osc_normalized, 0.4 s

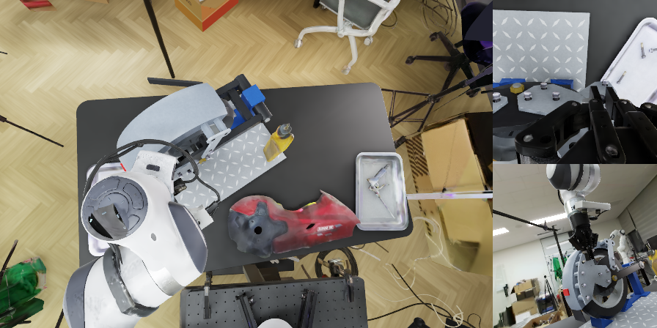R 495 262 290, 7 4 -100, -45 89 0, 13. Camera 461 135 904, 15 -15 -98, -13 -98 13

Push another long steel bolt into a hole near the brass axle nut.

[0.005, 0.002, -0.005, 0.000, 0.000, 0.000, 1.00]
